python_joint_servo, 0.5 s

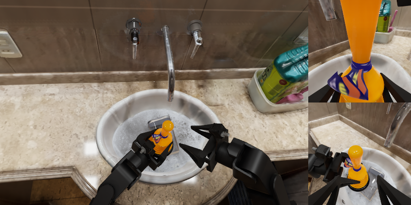R joints -41 21 24 -104 -52 11 65, 616 -56 230, 57 71 -42, 78 -63 0, 61. L joints 29 -15 -32 87 30 -16 -20, 654 -1 122, 68 -73 -7, -73 -68 -3, 61. Torso joints 100. Base. Camera 429 109 794, 46 -12 -88, -6 -99 10
right.servo_j([-0.707, 0.372, 0.428, -1.817, -0.904, 0.192, 1.140])
right.gripper.move(0.061)
left.servo_j([0.514, -0.257, -0.555, 1.524, 0.530, -0.273, -0.341])
left.gripper.move(0.061)
torso.move(0.100)
base.move(0.000, 0.000, 0.000)

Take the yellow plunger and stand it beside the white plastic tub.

right.servo_j([-0.745, 0.279, 0.500, -1.663, -0.817, 0.216, 1.056])
left.servo_j([0.524, -0.250, -0.563, 1.509, 0.535, -0.281, -0.343])
left.gripper.move(0.046)
